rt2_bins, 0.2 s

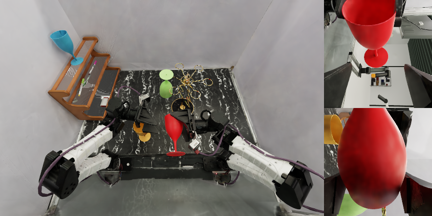R 150 -28 280, -3 100 0, 0 0 100, 82. L 116 51 292, -19 -98 -1, -1 -1 100, 88. Camera -126 8 851, 51 2 -86, 0 -100 -3

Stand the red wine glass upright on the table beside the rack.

0 128 128 128 128 128 128 76 128 128 128 128 128 127 0
